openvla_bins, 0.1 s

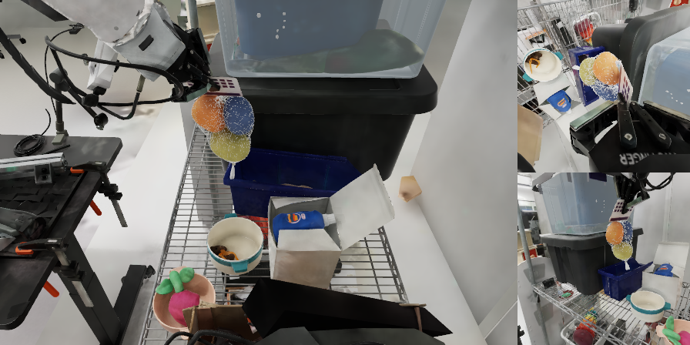R -83 -156 647, 42 22 88, 13 -97 18, 3. Camera 693, 0 -76 -65

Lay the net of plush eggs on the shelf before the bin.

118 134 126 126 127 128 0
